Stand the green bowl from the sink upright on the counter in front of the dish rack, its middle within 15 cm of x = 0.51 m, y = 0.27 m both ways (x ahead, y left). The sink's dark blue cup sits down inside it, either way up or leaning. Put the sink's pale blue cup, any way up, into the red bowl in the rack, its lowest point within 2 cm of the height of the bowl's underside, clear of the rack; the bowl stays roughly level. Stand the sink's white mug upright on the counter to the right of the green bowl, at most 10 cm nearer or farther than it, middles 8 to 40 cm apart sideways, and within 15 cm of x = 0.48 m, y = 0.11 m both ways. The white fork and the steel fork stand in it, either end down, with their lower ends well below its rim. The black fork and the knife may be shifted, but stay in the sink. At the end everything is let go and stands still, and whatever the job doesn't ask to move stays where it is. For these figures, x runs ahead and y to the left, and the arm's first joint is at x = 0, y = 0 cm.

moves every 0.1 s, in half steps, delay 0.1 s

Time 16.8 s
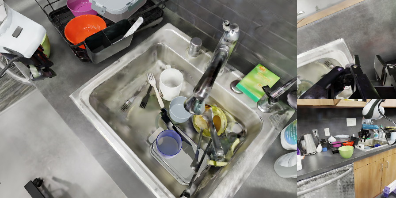C563 R434611326504598518462485591030e366495232

R534508477501498498500
R545510472499498496500
R564514457500500494500
R540510475
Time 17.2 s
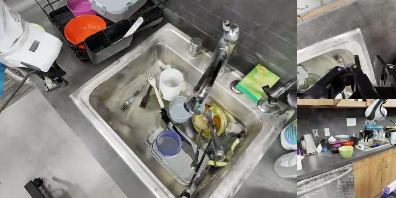C563 R444613320507598518460486591030e368495232

R534508479501498498500
R545510470499498496500
R566514456499498496500
R540510475
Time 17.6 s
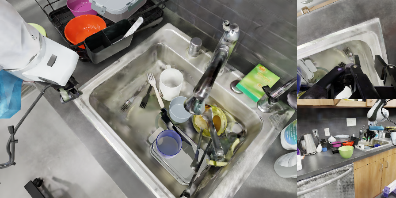C563 R454616313510598518459488591030e371495233

R536506480501498498500
R544508474501498496500
R564514457500498494500
R541510477
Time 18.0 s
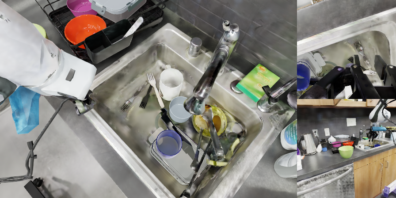C563 R463618307512598517458489590030e375495234

R535506482
R545508472501498496500
R564514457
R540512475501500496500
